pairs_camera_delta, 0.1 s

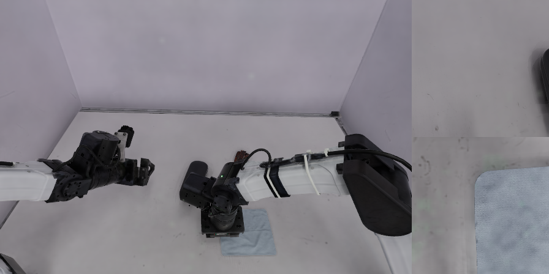R 38 252 701, -2 62 78, 100 -2 3, 30. L -194 82 734, 32 -2 95, 95 8 -32, 90. Camera 661, 2 -76 -65

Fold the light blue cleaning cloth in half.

R: position x=-1 y=-3 z=-1 rotation rx=+0.1 ry=+0.0 rz=+0.0 grip=-1 | L: position x=+0 y=+0 z=+0
